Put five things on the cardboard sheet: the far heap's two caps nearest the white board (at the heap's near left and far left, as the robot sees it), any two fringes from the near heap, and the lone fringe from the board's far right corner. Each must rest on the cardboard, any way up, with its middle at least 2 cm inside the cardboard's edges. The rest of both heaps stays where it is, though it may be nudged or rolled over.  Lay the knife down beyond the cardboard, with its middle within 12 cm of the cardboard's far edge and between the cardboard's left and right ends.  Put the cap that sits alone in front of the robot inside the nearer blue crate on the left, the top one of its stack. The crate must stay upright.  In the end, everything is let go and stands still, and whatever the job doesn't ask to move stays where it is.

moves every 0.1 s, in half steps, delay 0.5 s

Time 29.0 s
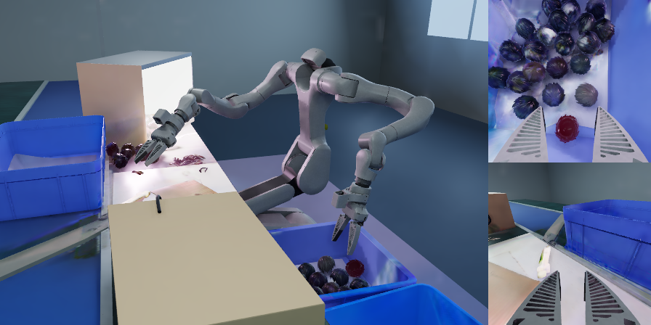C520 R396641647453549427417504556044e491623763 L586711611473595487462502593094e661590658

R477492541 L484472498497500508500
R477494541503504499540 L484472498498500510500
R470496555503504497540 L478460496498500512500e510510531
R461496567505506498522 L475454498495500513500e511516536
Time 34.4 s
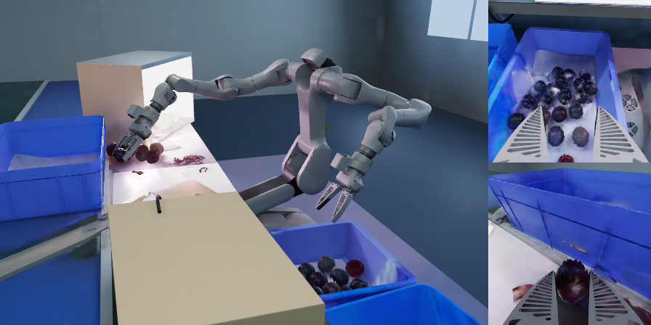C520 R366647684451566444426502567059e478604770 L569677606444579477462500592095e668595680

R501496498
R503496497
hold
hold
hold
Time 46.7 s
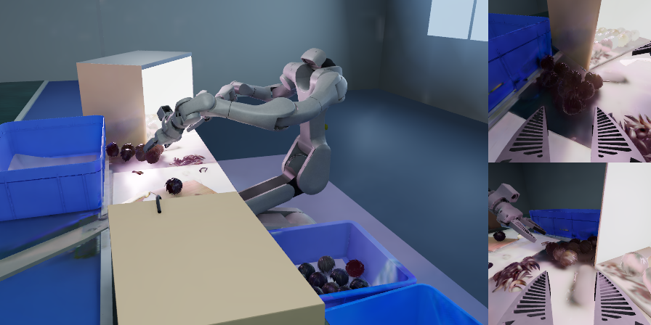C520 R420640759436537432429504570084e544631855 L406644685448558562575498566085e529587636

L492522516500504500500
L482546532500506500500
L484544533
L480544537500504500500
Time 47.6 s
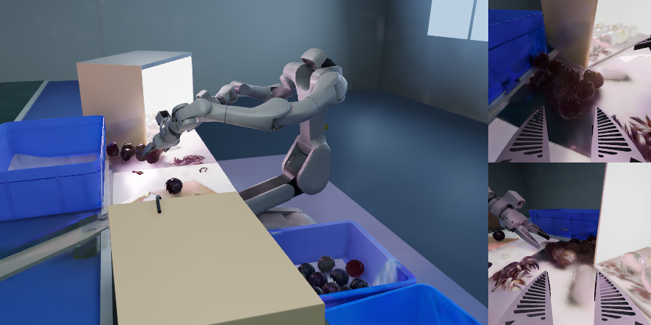C520 R420640760436537433429503570084e544631855 L403651691450558564578499563085e525588642

L499500497500498500490
L499500497500498500490
L499502496500498500490
L499500497500500500490
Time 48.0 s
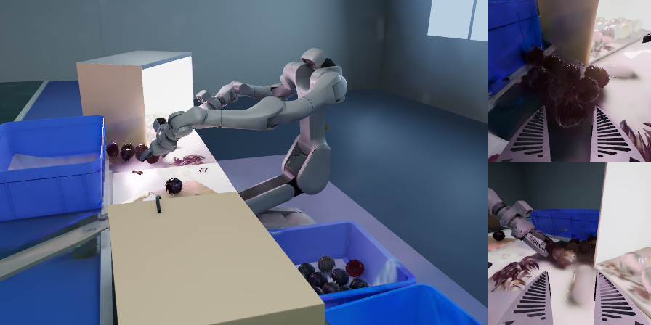C520 R420640760436537433429503570084e544631855 L399658696451558565579498562083e520589649

L501500498500500500490e497494503
L499498502500500500490
L499498497500500500490
L500500500500500500490
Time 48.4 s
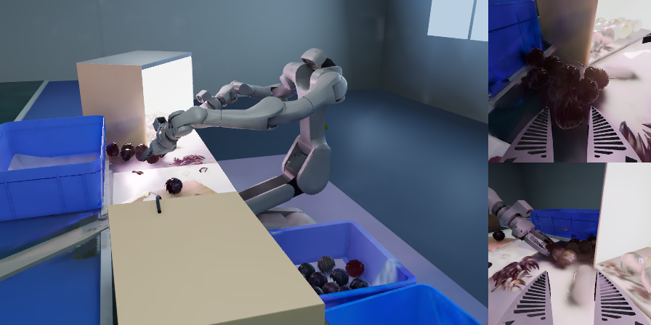C520 R420640760436537433429503570084e544631855 L399658696450558564579499562065e520589649

L499498502500500500495
L500500500500500500495
L508476490500500500495
L517450483500500500505
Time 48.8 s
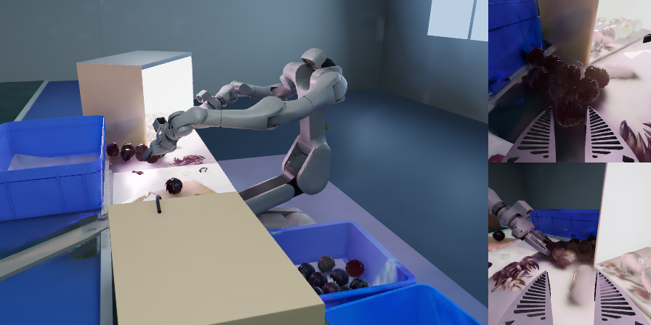C520 R420640760436537433429503570084e544631855 L399658696450558564578498562057e520588649

L520436475
L522434474
L512460483
L505486493
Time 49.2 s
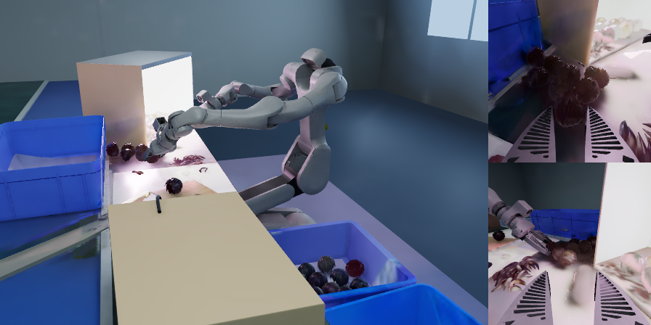C520 R420640760436537433429503570084e544631855 L399657696451558565579499562057e520588648

hold
hold
hold
L511496474503496499500
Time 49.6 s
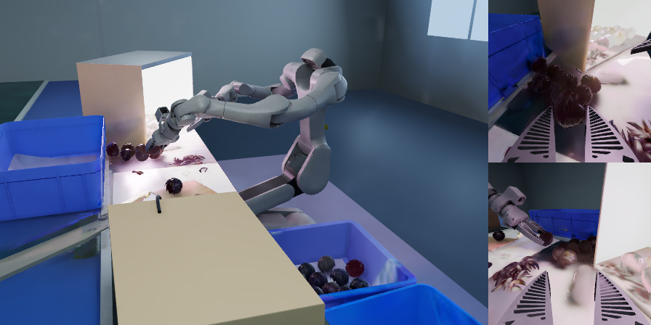C520 R420640760436537433429503570084e544631855 L403646692450558564579499562057e524585642

L522492444500492500500
L527496431500490500500
L527498431501490498500
L528498429499488497500
L528494427500488500500
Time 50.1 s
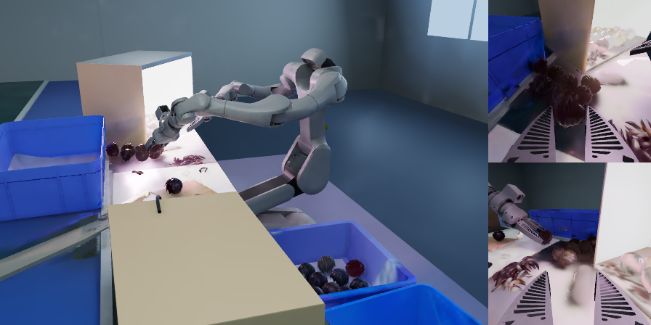C520 R420640760436537433429503570084e544631855 L403644691450558564578499562057e526585640

L518500456500494500500
L519504454498494499500
L525496443500492500500
L528496429501488498500
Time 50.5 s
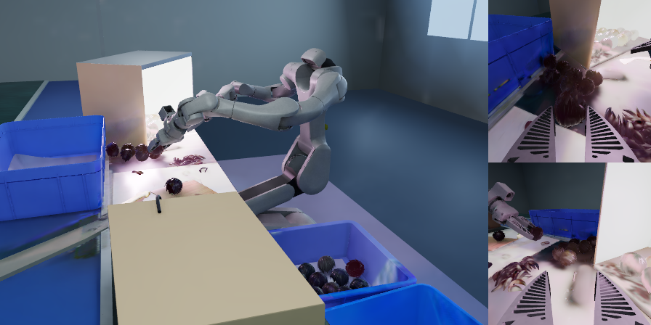C520 R420640760436537433429503570084e544631855 L409642679446558561574498567057e533586633

L516502455501492498500
L517500457500494500500
L524494445500492500500
L528494429498490499500
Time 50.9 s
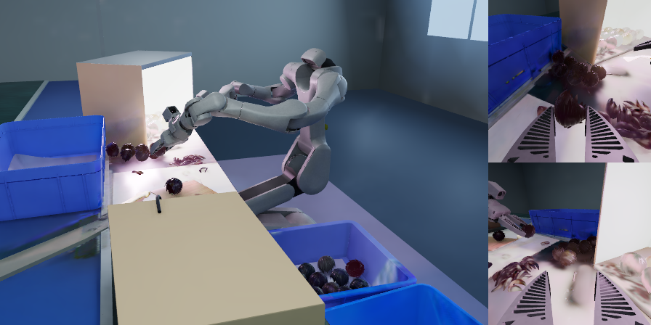C520 R420640760436537433429503570084e544631855 L413641669443558558571499571057e540586628

L518500456500494500500
L519498458500494500500
L523494447500492500500
L529494432501490498500
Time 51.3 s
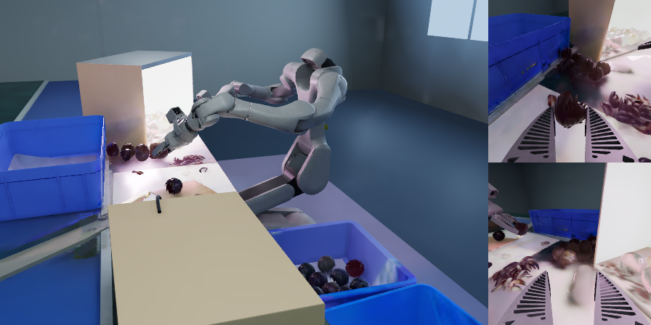C520 R420640760436537433429503570084e544631855 L417639658440558555567498575057e546586624

L519500458501494498500
L517498457500494500500
L524496445500492500500
L531494432500490500500
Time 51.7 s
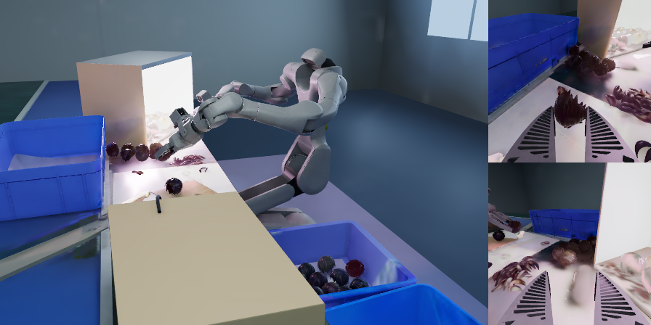C520 R420640760436537433429503570084e544631855 L421638648437558551562499578057e552585621

L521498461
L521500461500496500500e517484495
L527498448500496500500e519482494
L529488425499492502500
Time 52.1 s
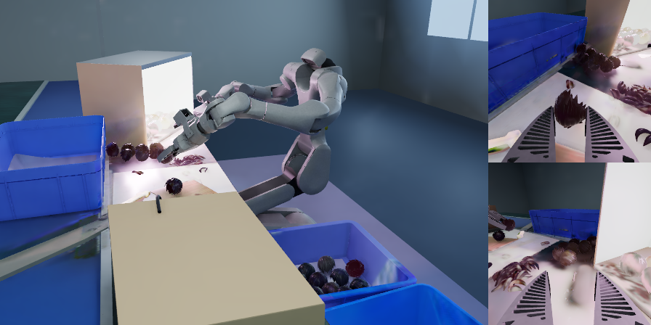C520 R420640760436537433429503570084e544631855 L426637637434558548558499581057e557584619

L518494456
L519498458500496500500
L528498446500496500500
L533500431498494499500
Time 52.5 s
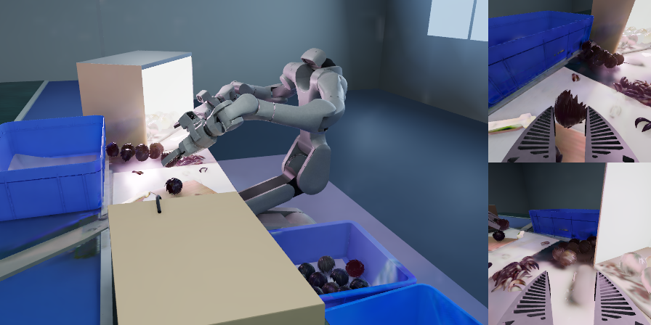C520 R420640760436537433429503570084e544631855 L431637628433558546555498584057e562582617

L522500457
L521500459500496500500
L529502444
L535504432498494499500
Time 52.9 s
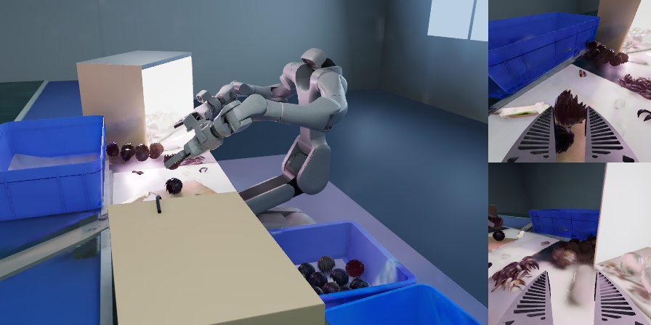C520 R420640760436537433429503570084e544631855 L435635618431558543552498586057e566580616

L529524442
L527548454
L526560463
L516540480
